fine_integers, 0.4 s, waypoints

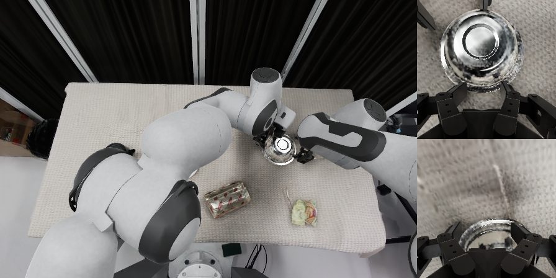R 563 -309 21, 2 22 -98, -98 21 2, 72. L 587 -195 20, -14 -25 -96, -86 52 -1, 50. Camera 238 19 849, 36 0 -93, 9 -100 3
56261,-30872,2145,-18634,23196,2325,7168,58657,-19503,1952,14168,-25091,2202,4985

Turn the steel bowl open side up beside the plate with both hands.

57342,-29775,3728,-18111,23520,3109,7176,58185,-20201,2261,14027,-24986,2214,4981
